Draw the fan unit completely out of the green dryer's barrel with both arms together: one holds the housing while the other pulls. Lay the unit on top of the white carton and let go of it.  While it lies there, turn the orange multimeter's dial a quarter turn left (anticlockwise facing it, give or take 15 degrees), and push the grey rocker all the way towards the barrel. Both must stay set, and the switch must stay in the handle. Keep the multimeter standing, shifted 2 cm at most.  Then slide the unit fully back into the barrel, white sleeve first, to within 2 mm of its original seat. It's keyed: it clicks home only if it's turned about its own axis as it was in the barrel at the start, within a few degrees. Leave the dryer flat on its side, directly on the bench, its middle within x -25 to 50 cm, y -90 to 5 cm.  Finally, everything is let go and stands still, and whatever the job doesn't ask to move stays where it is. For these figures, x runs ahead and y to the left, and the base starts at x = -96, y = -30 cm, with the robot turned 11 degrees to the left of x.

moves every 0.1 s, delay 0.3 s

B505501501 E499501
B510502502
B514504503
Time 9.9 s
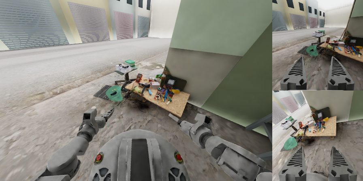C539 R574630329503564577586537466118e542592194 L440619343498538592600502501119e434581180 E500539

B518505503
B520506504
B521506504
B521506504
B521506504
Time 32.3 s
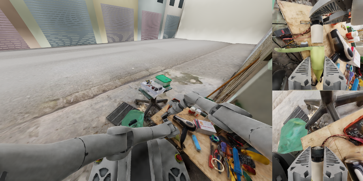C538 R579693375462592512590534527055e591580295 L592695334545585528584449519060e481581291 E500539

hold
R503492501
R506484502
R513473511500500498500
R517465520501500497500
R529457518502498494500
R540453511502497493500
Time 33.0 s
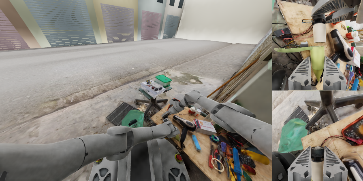C538 R581689376463592512590533528055e593578295 L592695334545585528584449519060e481581291 E500539

R551458498501496492500
R556462490500496492500
R560471482501495493500
R562476479502495493500
R565484476502493492500
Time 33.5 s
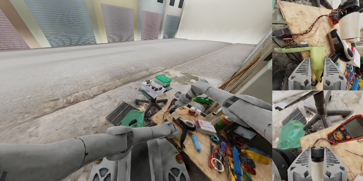C538 R597669380472595512591523534055e603569296 L592695334545585528584449519060e481581291 E500539

R564491474502492492500
R564496475504492492500
R565501475504492492500
R565506474505492492500
R563509475506491492500
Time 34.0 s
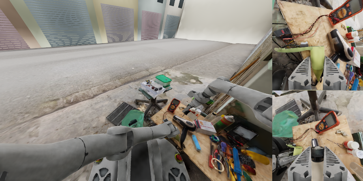C538 R627660370482598513588510546055e618562284 L592695334545585528584449519060e481581291 E500539

R555510476506493493500
R546510479506494495500
R532508484504496497500
R522505488502498498500
R510503494
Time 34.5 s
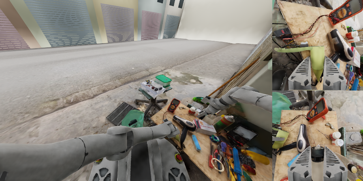C538 R656663360492597522580493559055e626558269 L592695334545585528584449519060e481581291 E500539

R504501497e499505496
Re499505497
R500507492
R501505495
R501502497
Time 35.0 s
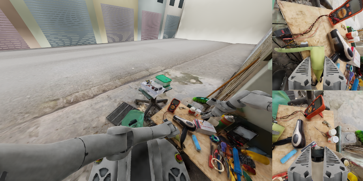C538 R663663358494596526578489562055e627558265 L592695334545585528584449519060e481581291 E500539

hold
hold
hold
hold
R501507500
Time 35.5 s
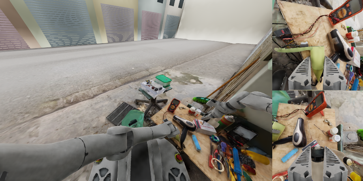C538 R663665356494597524578490562055e627559265 L592695334545585528584449519060e481581291 E500539

R501515500
R500521500
R500523499
R499518499
R498512500
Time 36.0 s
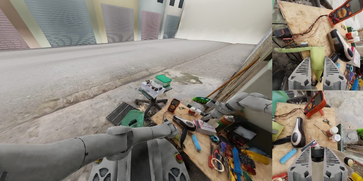C538 R664668356494597525579489561055e626561266 L592695334545585528584449519060e481581291 E500539

R499509501
R500509500
R499505501
R499501501
R499500501501499499515
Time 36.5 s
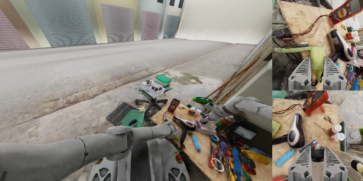C538 R664675356494597524579490561055e624565268 L592695334545585528584449519060e481581291 E500539

R499500501501499499515
R499501499500500500511e498504499
Re497505501
R499505494
hold
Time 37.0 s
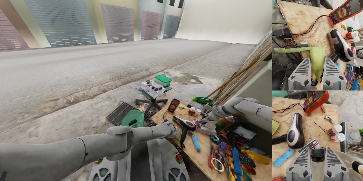C538 R664675357495597526578488561067e624566268 L592695334545585528584449519060e481581291 E500539

R500498502
hold
hold
hold
hold
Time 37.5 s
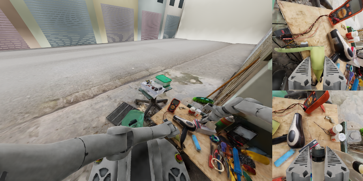C538 R664676356494597525578489561068e623567268 L592695334545585528584449519060e481581291 E500539

R501492498
R501484496
R501475494
R500471493499500499500
R487484508499499495500
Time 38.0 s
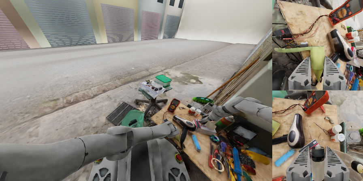C538 R664674356494597525578489561068e624566267 L592695334545585528584449519060e481581291 E500539

R472500524499499491500
R457507536502498490494
R450508542504497489494e485525513
R448509540507496489488e482530510
R442516533507496490488
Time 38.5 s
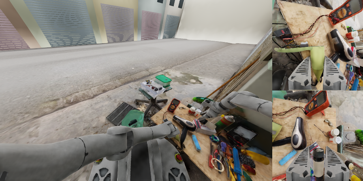C538 R657668360503597524576482562067e626562264 L592695334545585528584449519060e481581291 E500539

R444515529509496489488
R443511534511496489488
R443510531512496489488
R442510531513496489488
R448510525511497491490
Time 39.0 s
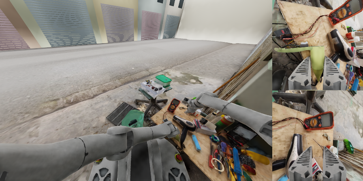C538 R634671381522589539566457561044e617575269 L592695334545585528584449519060e481581291 E500539

R454510520510498493495
R470506513507498495500
R479507506504499497500
R492503503
R496504499
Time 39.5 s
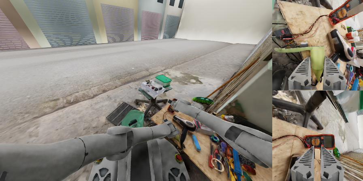C538 R611673395535574558553434553026e601590271 L592695334545585528584449519060e481581291 E500539

R500502499
hold
hold
hold
hold
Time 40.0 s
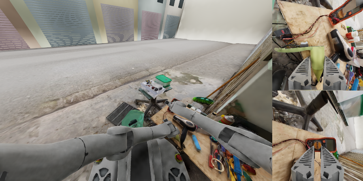C538 R608675396536572560552431551026e597592271 L592695334545585528584449519060e481581291 E500539

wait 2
R503506504500499500495
R506512509500499500495
R507513513
R505512513
R503509511
R502507510
R500503507
R498501503
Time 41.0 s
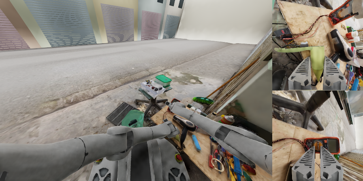C538 R612681399536572560551431552021e595593273 L592695334545585528584449519060e481581291 E500539

R497499502500499501495
R498499502500500501495
R498499502501500501493
R498499502501500501494
R499500500500500500495
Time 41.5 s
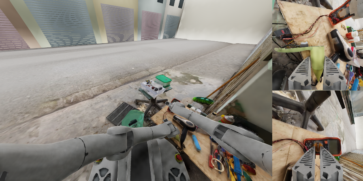C538 R612682401536572560551431552017e594593275 L592695334545585528584449519060e481581291 E500539

R499501499500500500495
R500501499500500500495
R500500500500500500495
R500501500500500500495
R500501500500500500495
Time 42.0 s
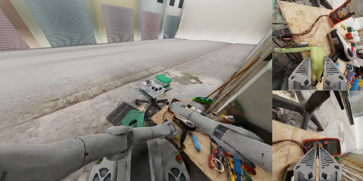C538 R612682402536571560551431551006e594593275 L592695334545585528584449519060e481581291 E500539

R500500500498497498507
R500501500496494496500
R500500500494492495500
R500500501493490494500
R500500501493490494500
R500500501493490494500
R500500501493490494500
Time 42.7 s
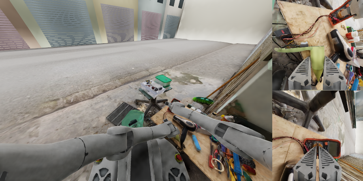C538 R612682402535573559542431559006e596590276 L592695334545585528584449519060e481581291 E500539

R500499501493490494500
R500500501493491494500
R499500501493491494500
R499500501493490493500
R499500501493490493500
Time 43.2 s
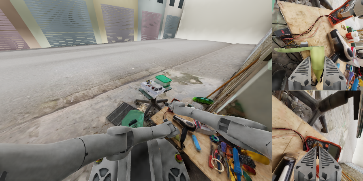C538 R612682402534575556522436573006e601585280 L592695334545585528584449519060e481581291 E500539

R500500501493490494500
R499500501493490494500
R499500501493490494500
R499500501492490494500
R499500501492490494500
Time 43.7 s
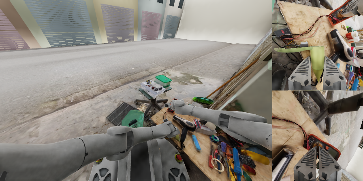C538 R612682402534578553501443582006e603581283 L592695334545585528584449519060e481581291 E500539

R499500501493490493500
R499500500493490493500
R499500500493490494500
R499500501493490494500
R499500501493490493500
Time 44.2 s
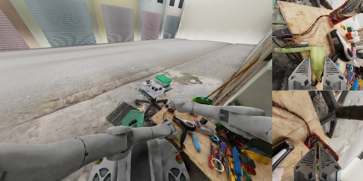C538 R612682402534580549480455587006e604577287 L592695334545585528584449519060e481581291 E500539

R499500501493490493500
R499500501493490494500
R499500501493490494500
R499501500493489493500
R499501500493489493500
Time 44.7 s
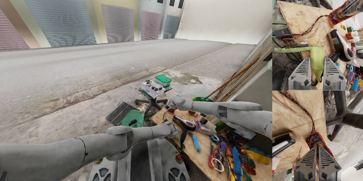C538 R612682402536582545460469587006e604573290 L592695334545585528584449519060e481581291 E500539

R499500500493490493500
R499500500492490493500
R499501500492490493500
R499501500493490493500
R499500500493490493500
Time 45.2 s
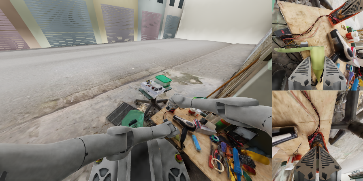C538 R612682402538582542443485581006e603571294 L592695334545585528584449519060e481581291 E500539

R499501500494491495500
R499501500495493496500
R499501500497496497500
hold
R499501499499499500519
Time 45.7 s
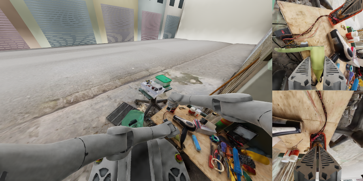C538 R612682402540583539430501571006e601569297 L592695334545585528584449519060e481581291 E500539

R499501499499499500519
R500500500500500500512
hold
hold
hold
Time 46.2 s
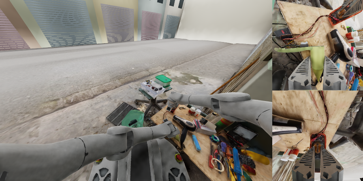C538 R612682402541583538428503569022e601568298 L592695334545585528584449519060e481581291 E500539

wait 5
R497494497
R494488494
R491487491502506501500
R489490489503511501500
R483499484505520504500
R480508479506527506500
R478513476506530507520
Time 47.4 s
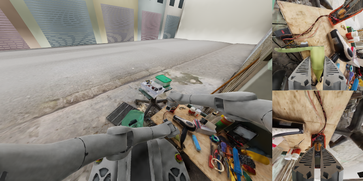C538 R609677399543582537432502574023e602568297 L592695334545585528584449519060e481581291 E500539

R478514475505531508520
R479514475504531509511
R480514475504531510500
R481513476503531510500e474506507
R481513476503531511500e475503508
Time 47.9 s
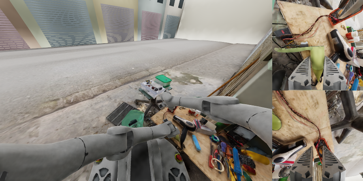C538 R601679390548585523477487596041e592575299 L592695334545585528584449519060e481581291 E500539

R483506484503530510500
R484507481502531510500
R483509476500531511500
R482509473499531511500
R483509471498530511500
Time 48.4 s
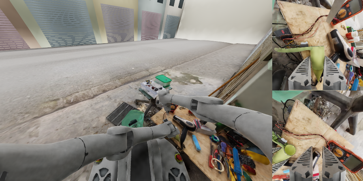C538 R591684379538593503535483592041e579578302 L592695334545585528584449519060e481581291 E500539

R482509469497530511500
R483509465495529510500
R483510461494528510500
R485509463494523508500
R487509465494519506500
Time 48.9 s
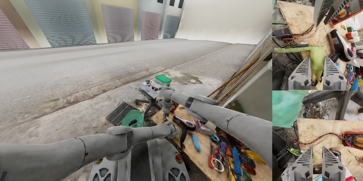C538 R582687366514598486580497560041e569578305 L592695334545585528584449519060e481581291 E500539

R489507475494512504500e490493506
R494505485496505502500e500497503
R504498501
R503499504
R499500502e503503498
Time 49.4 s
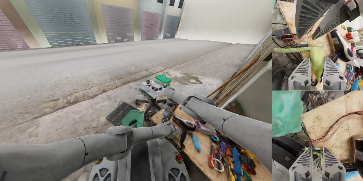C538 R574691351495596473595513530041e563576306 L592695334545585528584449519060e481581291 E500539

Re504504497
R503500503e503504497
Re502505497
Re503505496
Re503505497
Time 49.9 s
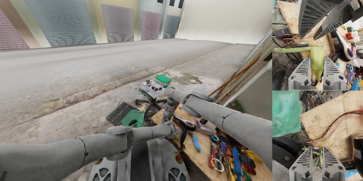C538 R576690352496596473595512529041e563575308 L592695334545585528584449519060e481581291 E500539

Re503505496
Re503505496
Re503505496
Re503505496
R499504498501501502500e517507494
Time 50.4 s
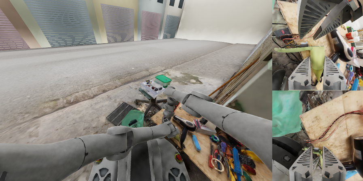C538 R575690352496596473595513529041e564575308 L592695334545585528584449519060e481581291 E500539

R498508496502501503500e526510491
R505508495502501502500e526510490
R502512490502502503500
R503508491
R504503493
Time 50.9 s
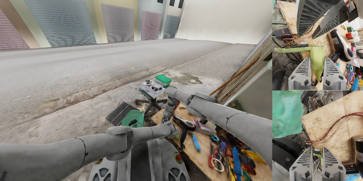C538 R574692352492597475595515529041e569576306 L592695334545585528584449519060e481581291 E500539

R503500496e498501500
R502498500e493501501
R501499498e491502501
R499500497e492502501
R500501497e493502500
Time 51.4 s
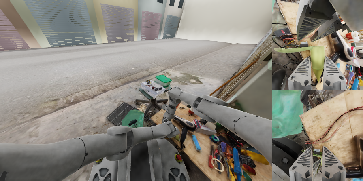C538 R575694350490597477595517528041e577577304 L592695334545585528584449519060e481581291 E500539

R500501498e493502500
R500501498e494502500
Re494501501
Re494501501
Re495501501
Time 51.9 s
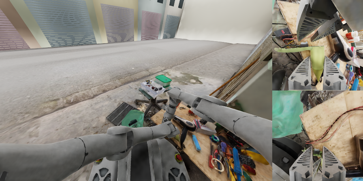C538 R575694350490597477595517528041e577577304 L592695334545585528584449519060e481581291 E500539

R500504498
R499507497
R498508497
R498508498
R502505501
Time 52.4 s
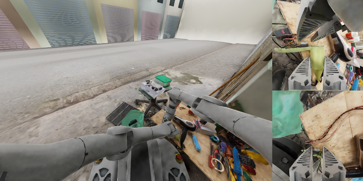C538 R575695350490597477595516527041e576578303 L592695334545585528584449519060e481581291 E500539

R506503503e495495506
R508500505e495493507
R505497509e495493507
R505499506e497495505
R504499504e500496503
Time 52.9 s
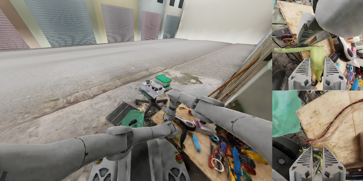C538 R576698348490596476595517527041e575579303 L592695334545585528584449519060e481581291 E500539

R505499503
R505499501e504497502
R504500500
R503501500e498497503
R502501500e497497503
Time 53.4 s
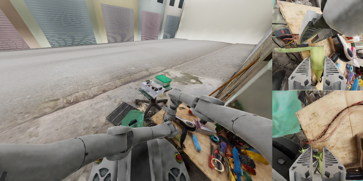C538 R577697349489597477595517527042e576578304 L592695334545585528584449519060e481581291 E500539

R503499502
R503499502e497497503
R502500500e496498503
R501501499e496498503
Re496497503
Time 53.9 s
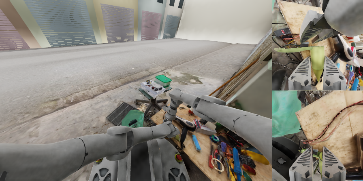C538 R577697349489597477595517527042e577577303 L592695334545585527584449519060e481581291 E500539

Re496497503
Re496497504
Re496497504
Re496497504
Re496497503
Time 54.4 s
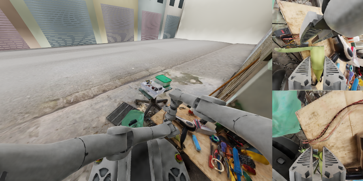C538 R577697349489597477595517527042e577578303 L592695334545585527584449519060e481581291 E500539

R501500501500500499520e494499503
R501500501500500500520e494499503
R497500498499500501510
R496501498
R498500500
R499499502
R500492504
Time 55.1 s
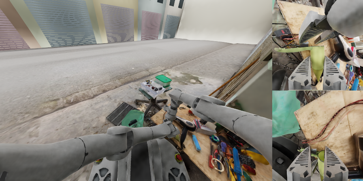C538 R578697349490597476595516527060e577578304 L592695334545585528584449519060e481581291 E500539

R500485506
R503478508
R505475509500500501500
R516473513502497504500e532482502
R527472516504495506500e540478499
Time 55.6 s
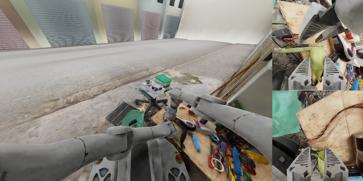C538 R578694350490597477595516528060e579576304 L592695334545585528584449519060e481581291 E500539

R543466523508494507500
R550466519508493506500
R559471511509494503510
R559475507509494502510
R562481500509494500506
